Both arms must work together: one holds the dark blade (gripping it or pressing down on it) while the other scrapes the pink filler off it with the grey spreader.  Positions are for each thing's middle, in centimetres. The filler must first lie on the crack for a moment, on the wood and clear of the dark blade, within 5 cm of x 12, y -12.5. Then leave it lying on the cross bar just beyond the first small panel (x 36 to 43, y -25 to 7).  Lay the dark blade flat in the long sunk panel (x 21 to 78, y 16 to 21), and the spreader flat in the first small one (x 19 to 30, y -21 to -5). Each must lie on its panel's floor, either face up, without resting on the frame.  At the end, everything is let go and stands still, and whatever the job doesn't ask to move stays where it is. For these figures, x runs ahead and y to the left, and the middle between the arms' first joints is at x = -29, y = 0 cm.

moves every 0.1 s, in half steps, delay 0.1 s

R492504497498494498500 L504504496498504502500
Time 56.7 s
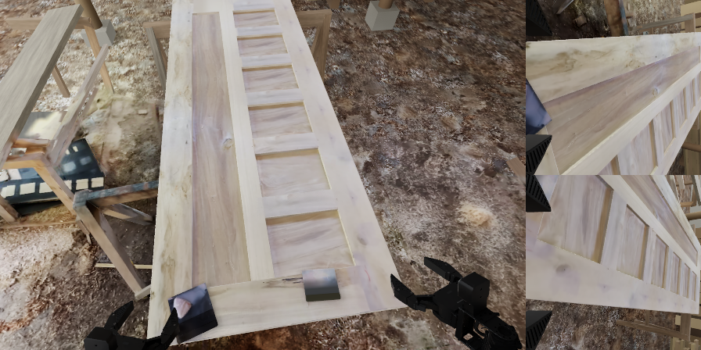C556 R596694306467557575591500541108e609681180 L432697282512558581599499486108e447682156

R483510494498490496500 L507508495496510504500
R467520488497480490495 L513518489491518507495
R456530483493472487495e565468493 L518526486489524509495
R450534480492468485492e574464503 L522530482487528511491
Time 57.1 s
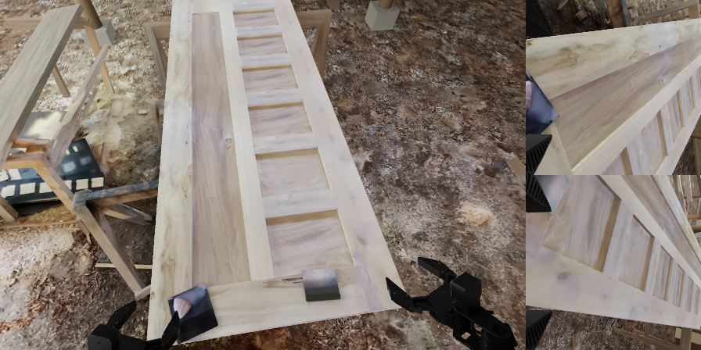C556 R590697304460560569585496552106e615678180 L435700281519562576597502474105e440678155

R450536478494466483493 L520532482485528510493
R446536480494466485492 L520530482485528510492
R448538478492466485494 L520530482487528511494
R448534480494466483493 L522532480487528511493
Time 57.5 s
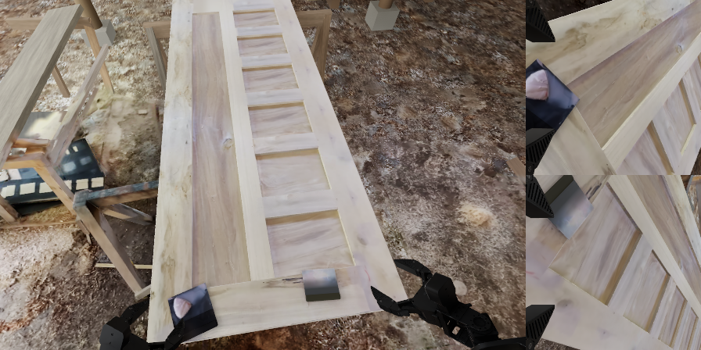C556 R580703300453568556570490571097e628672184 L439705277528571565589506455096e428671155

R448534480494466483495 L522532480485528510495
R444532479494466485492 L520530480485528510493
R446530482494468485494 L520530482487528511494
R448530482494466485492 L520532480487530511492
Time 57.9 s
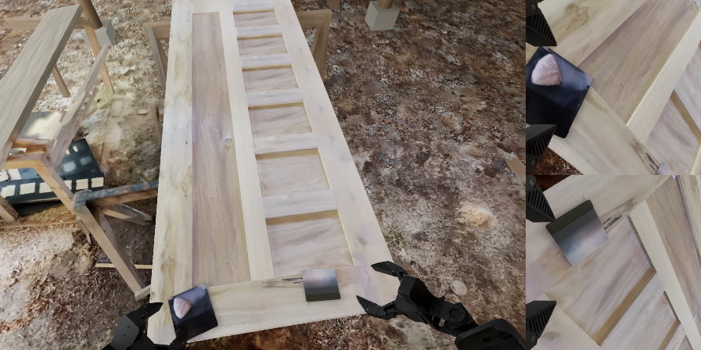C556 R569710296449576541550487586089e638667194 L443711274534579551577507437089e418664159

R448530482496466485495 L520532480485530510494
R450530484496466483493 L520530480485528510492
R448532482494466483494 L520528484487528511495
R451530486496468485492 L520528484487528511493
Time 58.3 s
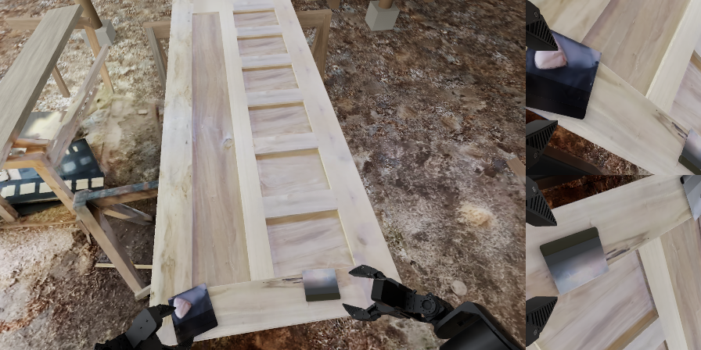C556 R559717292450583525526486596082e643663209 L447717270537586535562505421081e409657166

R455524487495472487494 L518524484489524509495
R469516492497480490500 L513516489493518505500
R474512495499484492495 L509514491493514505494
R479514493499484492500 L507514493493512505495
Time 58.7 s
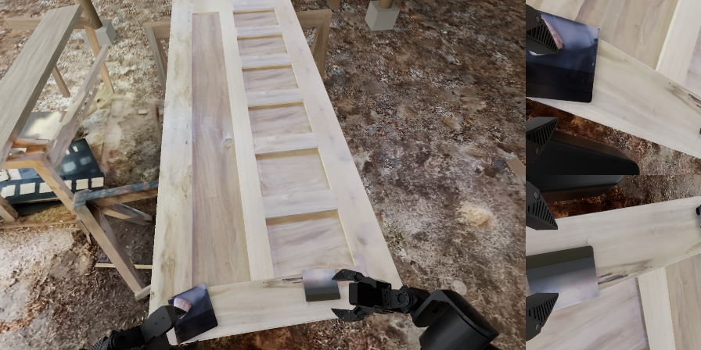C556 R552721289453587515509487599076e642662221 L450721267536590524550503413075e403651173

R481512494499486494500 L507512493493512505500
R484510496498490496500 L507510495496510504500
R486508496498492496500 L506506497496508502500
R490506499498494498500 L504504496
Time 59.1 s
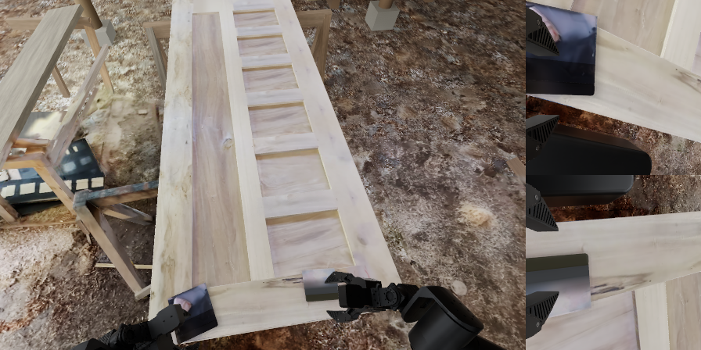C556 R548723288456589511501489599073e641662227 L452723266535592518543501410072e401649178

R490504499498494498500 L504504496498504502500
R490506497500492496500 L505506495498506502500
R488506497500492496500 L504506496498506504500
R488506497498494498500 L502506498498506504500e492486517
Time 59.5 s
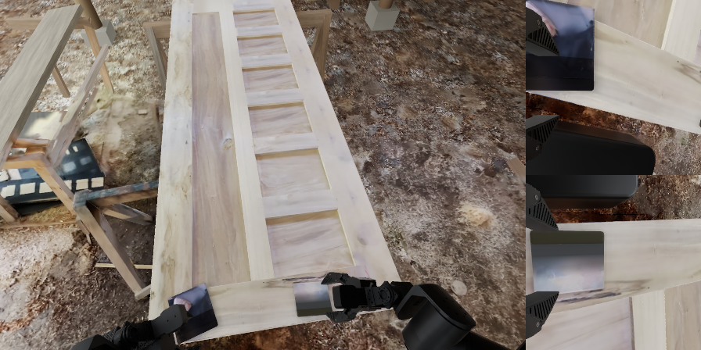C556 R547724288457590508496489599073e640662229 L453724265535592515540500408072e400648180

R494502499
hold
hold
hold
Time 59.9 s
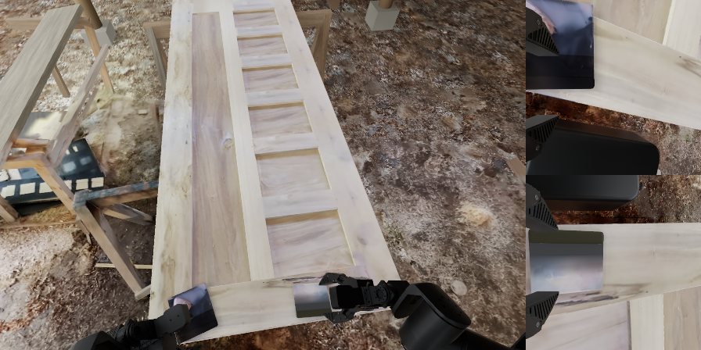C556 R546724287457590507495490599073e639662231 L453724265534593514539500408072e399646182

R491504491 L500502502
R484506482500498500500 L500504502
R475506473500496500500 L500506504
R477506475 L501508506
R479506475500496500500 L502506504500498500500
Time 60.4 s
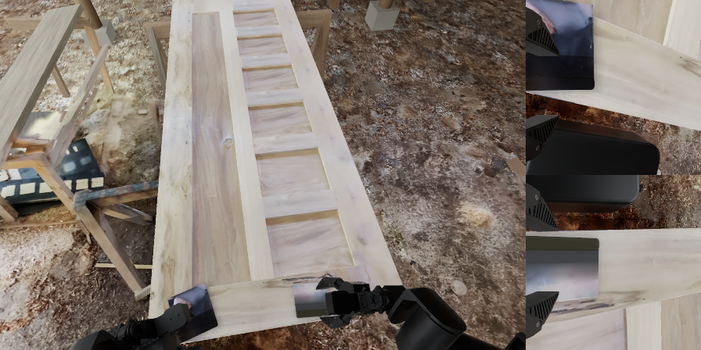C556 R542726283458590507493490599073e637664231 L453725266534593514539500408072e399647182

R482504482 L500504504
R485502486 L500504502
R489500491500498502500
R491500491 L500502502
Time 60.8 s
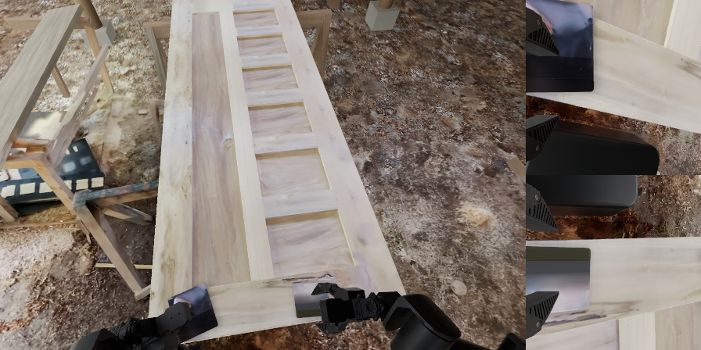C556 R540726281457590506492490599073e636665231 L453726266534593514539500408072e400647183

R493502491 L500504504
R491504489500498500500 L500504502
R489504487 L500504502
R491502491
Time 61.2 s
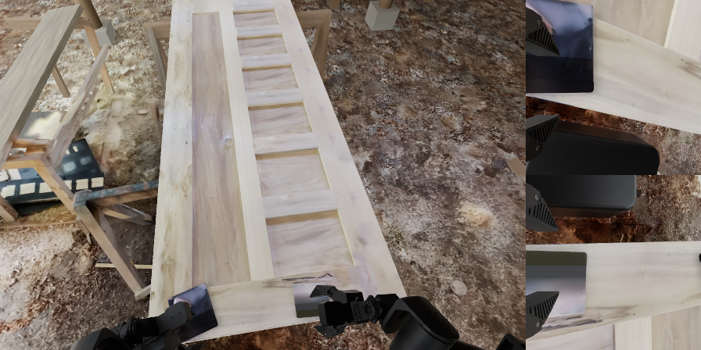C556 R538727279457590505491490599073e636665231 L453727267534593515539500408072e400648183

R495500495
hold
hold
hold
R498504500500500500474 L500506500500500500474
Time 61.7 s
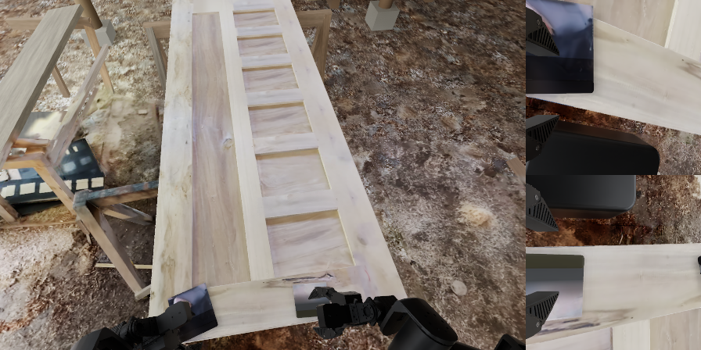C556 R538727278457590505491490599073e635666231 L453727267534593515539500408072e400648183

R498508500500500500474 L500510500500500500474
R500510500500500500480 L500510500500500500480
R500510500500502500479 L500510500500500500480
R500514500500502500485 L500512500500500500485
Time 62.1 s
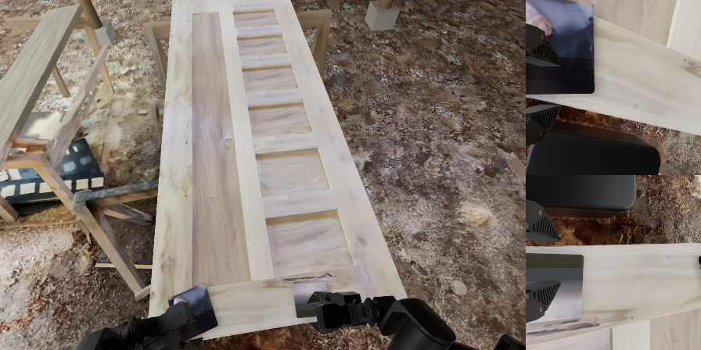C556 R537728278457590506491489599045e635666230 L453729267534593515539500408044e400649183

R500512498500500500489 L500512498500500500490
R502514496 L500512498
R502514498 L500512498
R502514498 L500510498
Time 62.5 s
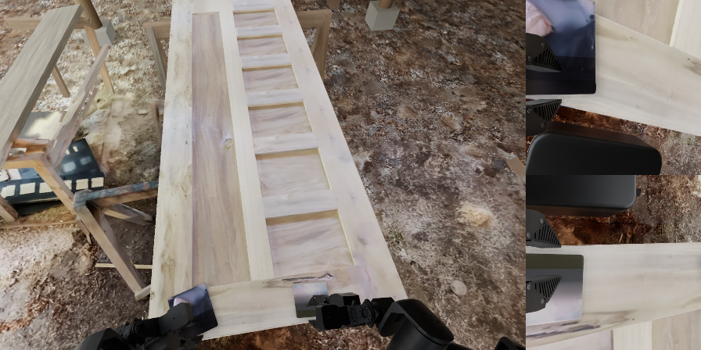C556 R537731278457590506491489599034e635667229 L453731267534593515539500408034e400650183

R502510500 L500508500
R500500500 L500500500
R500500500 L500500500
hold
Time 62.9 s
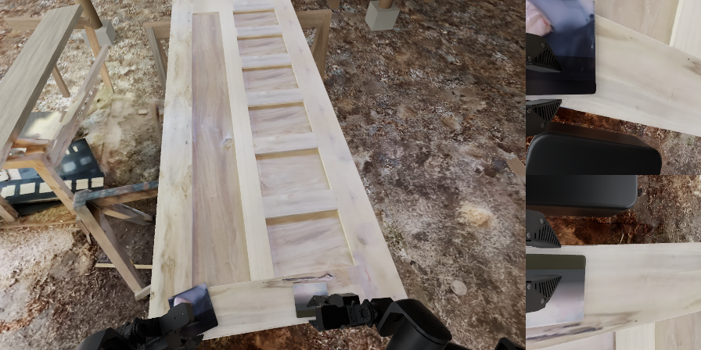C556 R538731278457590506491489599034e635667229 L453731268534593515539501408034e401650183

hold
hold
hold
R500500500500500500467 L500500498500500500466
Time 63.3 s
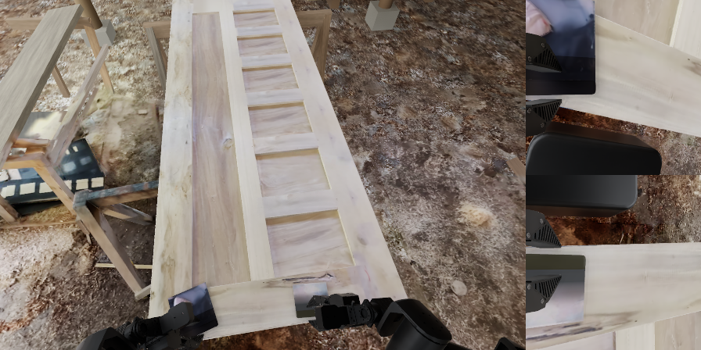C556 R537731278457590506491489599034e635667229 L453731268534593515539500408034e401650183

R498504500500500500467 L500502498500500500466
R498506498500500500476 L500504498500500500476
R502506498500500500481 L498504498500500500481
R504506496498500500481 L498504498500500500481
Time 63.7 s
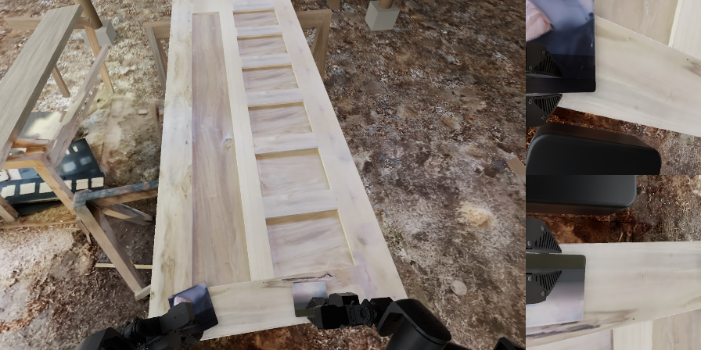C556 R537731279456590507491488599021e635667229 L453731268534593515539501408020e401650183

R504506496498500498481 L498504498500500500481
R504506496 L498504498
R504506496 L498502498
R506506497
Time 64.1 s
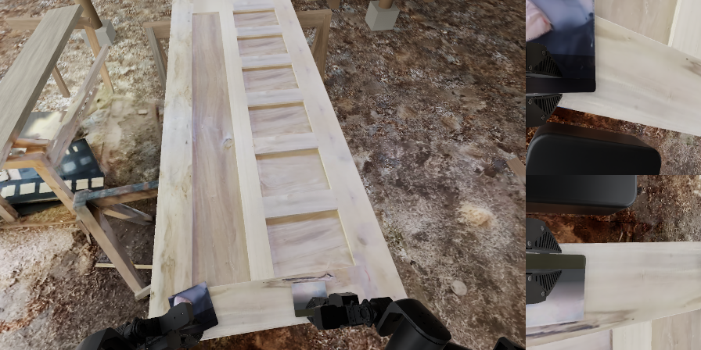C556 R537731279457590507490488599021e635667229 L453731268535593515539501408020e401650183

R507504495
R500500500500500500490 L500500500
hold
hold
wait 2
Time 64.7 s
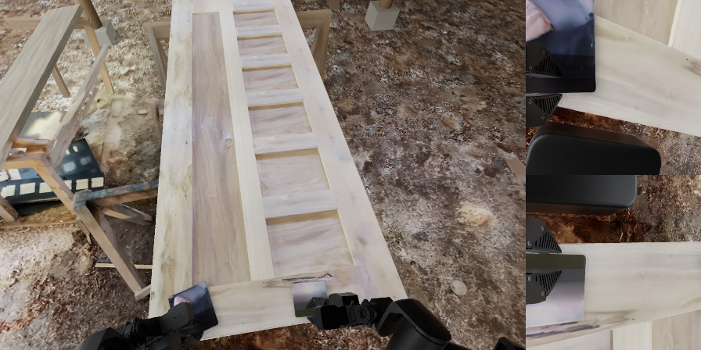C556 R537731279457590507490488599021e635667229 L453731268534593515539501408020e401650184

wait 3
R502494500 L502496500
R504490498 L504490500
R518482500498490500490 L528486503500510500490
R530474501498482498490 L547482508502516498490
R545478511500480496490 L565486510502520498490
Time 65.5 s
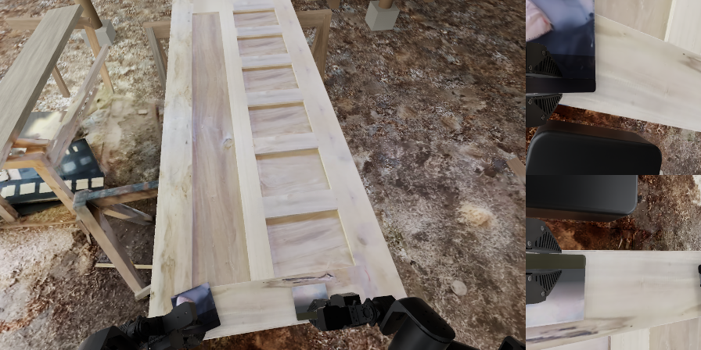C556 R540729277457590501483491598021e638663230 L458729268535593513534500406020e401652186

R545482507498476498490 L574492509502522500490
R547488510498478498490 L572492508502522498490
R547488512500478498490 L572492508500522498490
R547488508498476498490 L573494511500524498490
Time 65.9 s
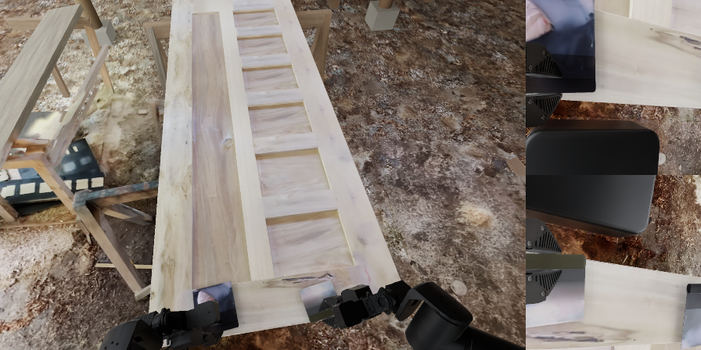C556 R548727277459591491466493594021e644654231 L471728269536593507519500402020e405658194

R547488508498478496490 L571496510502522498490
R547486508500478496490 L569496510502522498490
R548486506498476498490 L574496507500522498490
R547488508498478498490 L570496508502522500490
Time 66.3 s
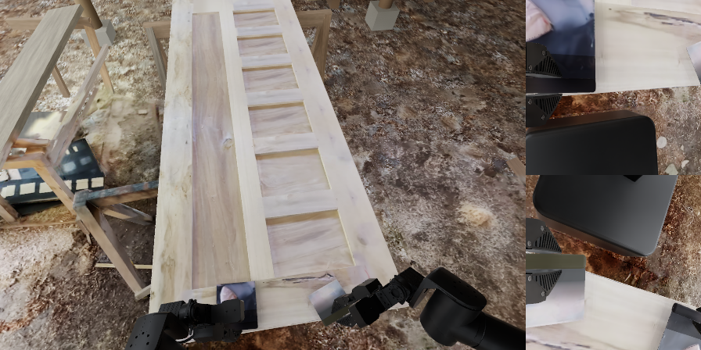C556 R558725276463591481449497586021e648648232 L486728270538593502504500400020e411664204

R545488509498478498490 L570496508502522500490
R545488507498476498490 L574496509500522498490
R545488509498478498490 L570496508500522498490
R545486507498476498490 L567496510502522500490
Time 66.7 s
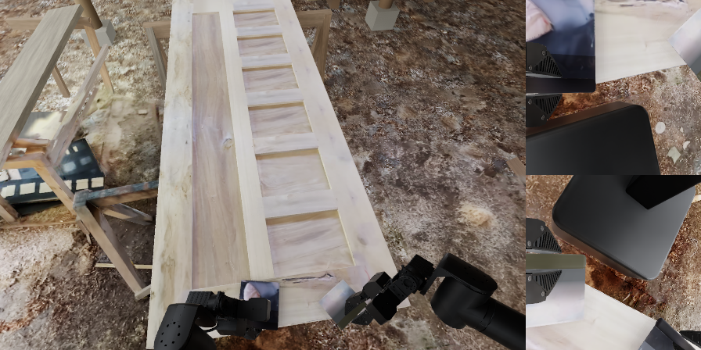C556 R567723276469591472435501576021e649645233 L500728271538592496488500401020e419669214

R545486507498476498490 L571496510502524500490
R541488507498478498490 L570496508500522500490
R537488508498478498490 L568498508500522500490
R533490508498476498490 L570498506502522500490
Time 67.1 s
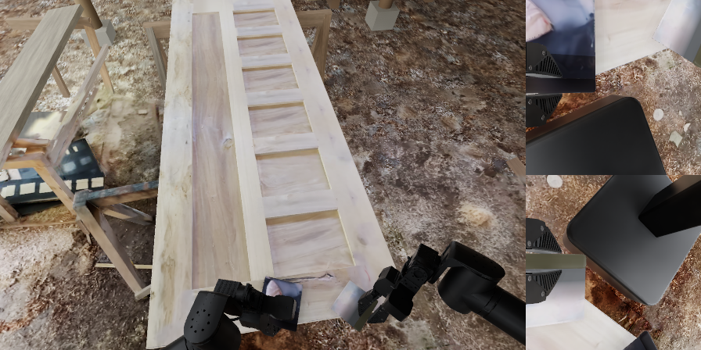C556 R577721276476591465422504563021e649644235 L514728272536593490473500404020e428672225

R529492507498478500490 L566498506502520500490
R519494510498482500490e489498523 L566500504500518500490
R511496513498482498490e487500529 L568502502500518500490
R506496515500482498490 L563502499500516498490
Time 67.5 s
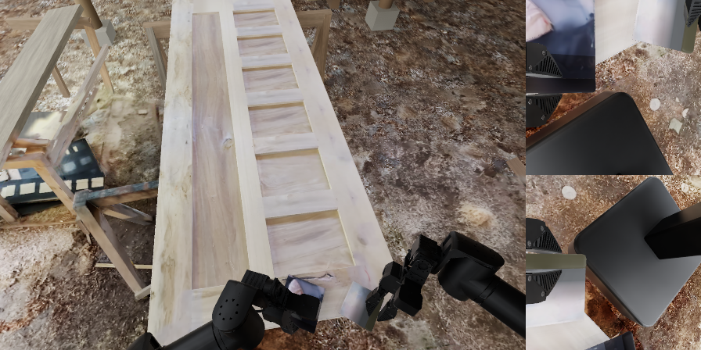C556 R582721277484590459414507550020e646646238 L528728272535593485460500408020e438673233

R500498516500486500490 L557502499502514500490
R498502514498486500490 L552502500502512500490
R496502514498488500490e485494528 L551500498500512498490
R495500511500492500490e491484527 L536502500500508500490e525486527
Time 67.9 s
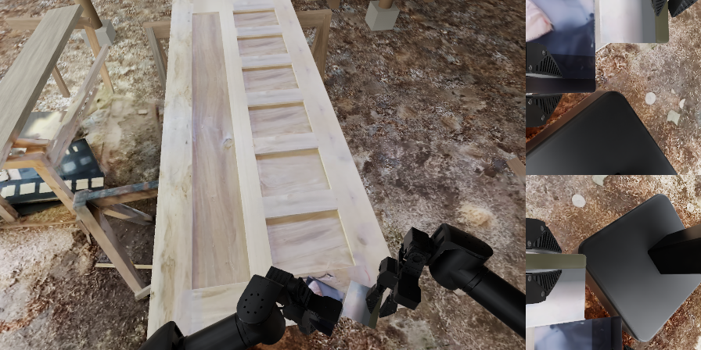C556 R582722278488589456409508541020e643648243 L539729271534593482452501412020e447673238

R501500512502492498490 L530502499500508500490e519484526
R497502510500494500490 L524500505502506500490
R493504507500494500490 L520500502502504500490
R493502505e496482520 L518500500500504500490
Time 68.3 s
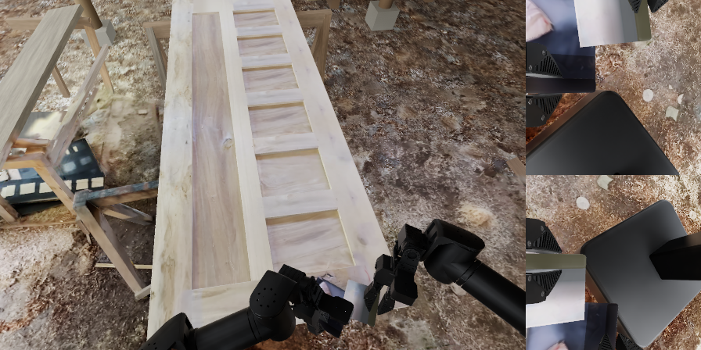C556 R582722280491589456408509537020e641646247 L544730271533593481449500414020e451672241

R495502505500496500490e498476520 L516500500
R503500506 L514500500500504498490
R497504508 L510500501
R493508505500498500490 L508502503e503490512
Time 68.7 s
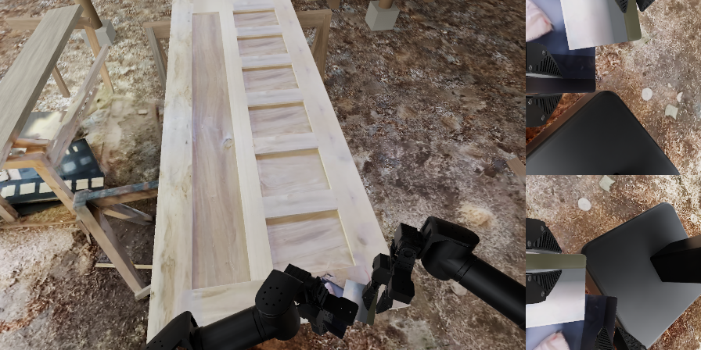C556 R581723281492589455407509535020e640644249 L547731271532593480447500415020e453672242

R494506503e496486514 L506500501e501488512
R496502502e501482510
R504496504
R500496502
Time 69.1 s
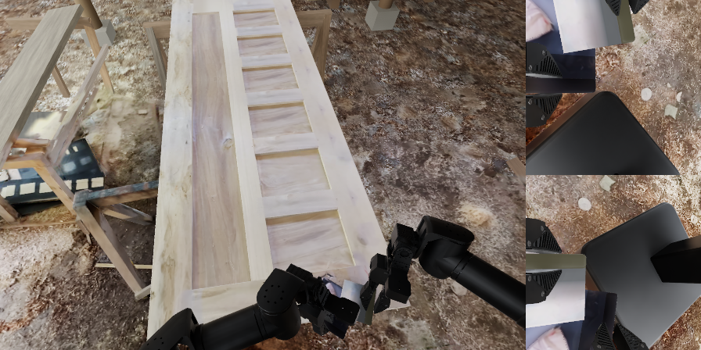C556 R581724281492589455407510535020e639643251 L547731271533592480447501415020e453671243

hold
hold
hold
hold
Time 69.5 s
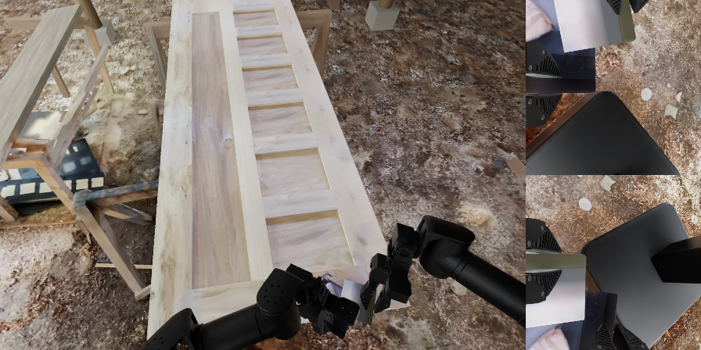C556 R580724281492589455407509535020e639644251 L547731271533592480447501415020e453671243

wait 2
R498504502
R498508502
R492512503
R485514504
R475510507e483494522
R467506510e481490526
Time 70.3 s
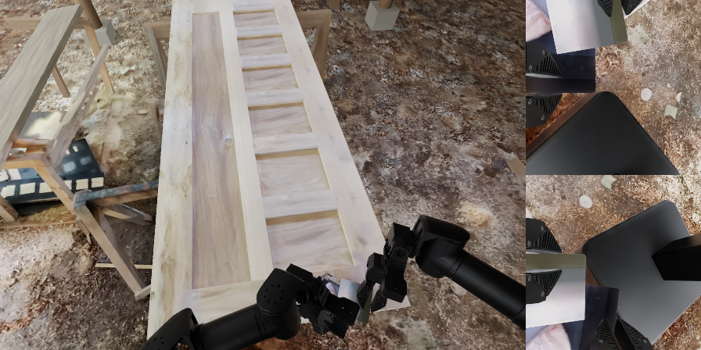C556 R577726282491589455407509535020e637644253 L547731271533592480447501415020e453671243

R466502514
R462502516
R462502514 Le499490508
R462502514 L502500500e499490510
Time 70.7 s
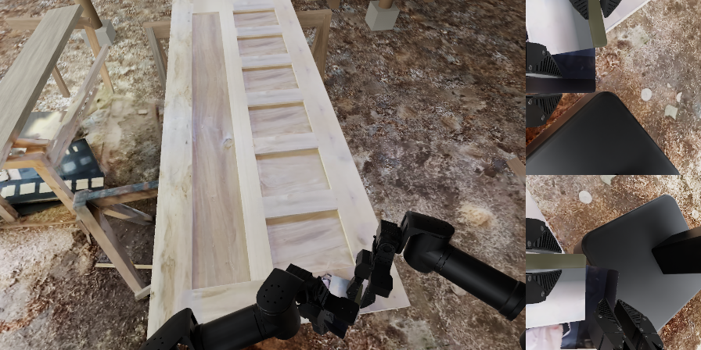C556 R569726285492589455407509535020e632644258 L548731271533592480447501415020e453670244

R468502512e477492524 L504502498
R471502511e479488524 L511502491
R487502509 L518502486
R494502503 L518502484
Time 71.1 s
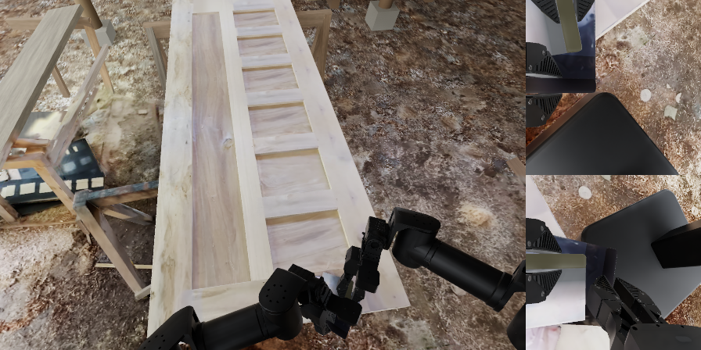C556 R564726287492589455407509535020e629644261 L549730270533592481447501415020e454670244

L516502486
L513504489
Re499482508 L507504493
Re499480510 L505504493
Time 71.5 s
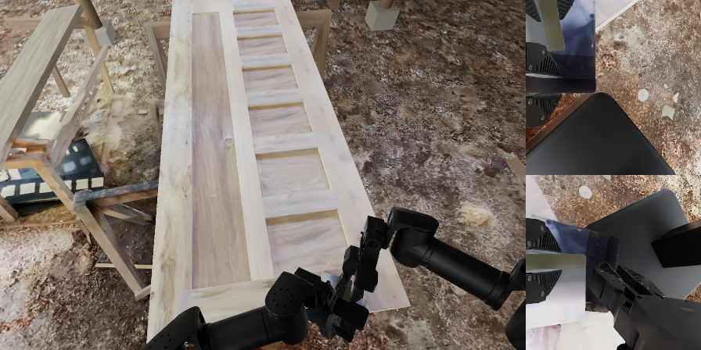C556 R563727287491589455407509535020e628643262 L552730268533592481447501415020e456670245

R506500501 L507504493
L511504489
L509504491
L505504495e501492508
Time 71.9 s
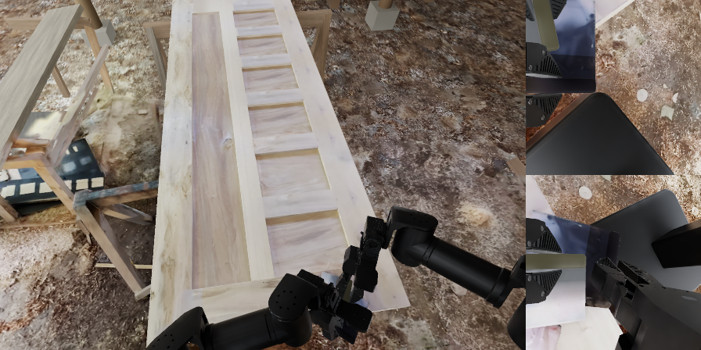C556 R564727287492589455407509535020e628641263 L554730267533592481447501415020e457670245

L500504496e499490510
L496504500
L496504500
L498504500
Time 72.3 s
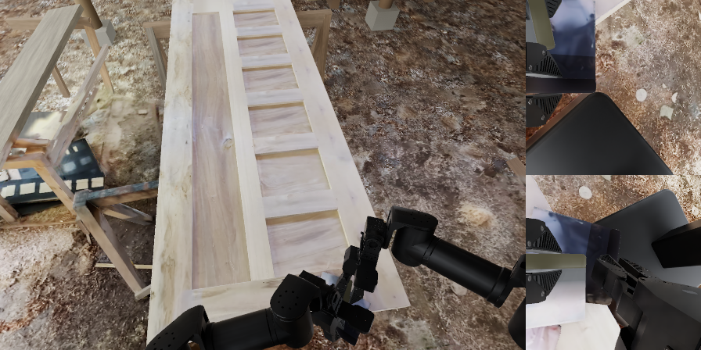C556 R564727287492589455407509535020e628641263 L554730267533592481447501415020e457670245

hold
hold
hold
hold
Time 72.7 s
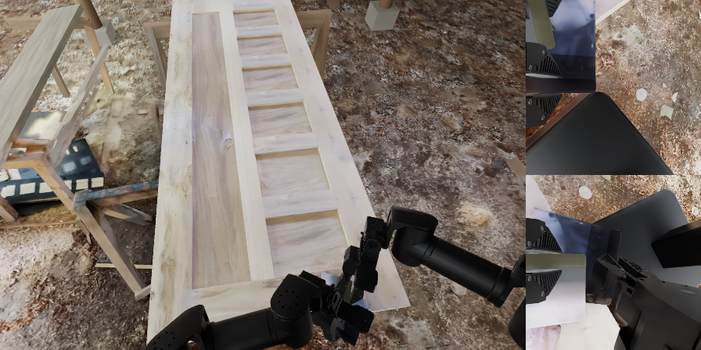C556 R564727287492589455407509535020e629641263 L554730267533592480447501415020e457669246

R504494498
R508488497502498500490
R512480501504500500490 L496496498
R511474507504504500490 L495492495
R488482531506514503490 L479486491
